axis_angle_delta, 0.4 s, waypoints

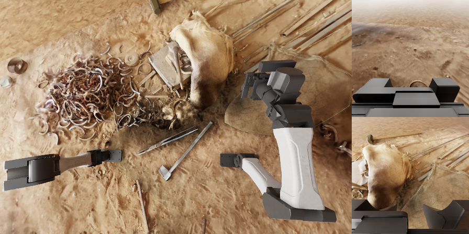R 329 -382 209, 73 1 -69, 2 -100 1, 74. L -101 723 29, -39 70 -60, 88 48 -1, 35. Camera 119 -126 794, 15 11 -98, 2 -99 -11

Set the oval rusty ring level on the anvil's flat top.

right position: 0.0 0.0 0.0; rotation: -0.06 1.00 0.03 0.1
left position: -0.1 0.0 -1.2; rotation: -0.94 0.08 0.34 0.7; gripper: 3.5
